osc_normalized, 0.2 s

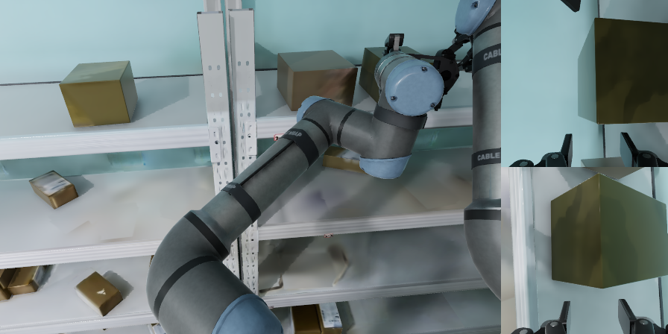R 601 -448 476, 62 24 -75, 76 6 64, 48. L 581 -290 474, 97 -20 -17, -17 -1 -99, 47. Camera -181 -5 696, 83 4 -55, 3 -100 -2

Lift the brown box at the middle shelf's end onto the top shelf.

done
